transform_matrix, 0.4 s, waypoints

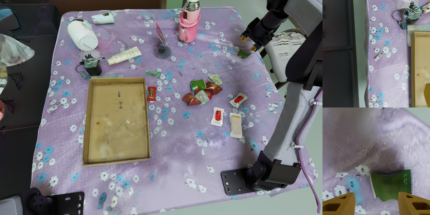R 516 -456 66, 27 -9 -96, -81 -56 -18, 37. L 275 347 319, 49 -1 -87, -2 -100 0, 93. Camera 29 12 559, 41 -10 -90, -13 -99 5
right matrix: 0.526 -0.806 0.271 0.516 -0.821 -0.564 -0.086 -0.456 0.222 -0.177 -0.959 0.066; gripper: 0.037
left matrix: 0.870 -0.022 0.493 0.275 -0.018 -1.000 -0.014 0.347 0.493 0.004 -0.870 0.319; gripper: 0.093

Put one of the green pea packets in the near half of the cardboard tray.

right matrix: 0.529 -0.808 0.260 0.513 -0.822 -0.564 -0.081 -0.455 0.212 -0.171 -0.962 0.061; gripper: 0.028
left matrix: 0.870 -0.022 0.493 0.275 -0.017 -1.000 -0.014 0.347 0.494 0.004 -0.870 0.319
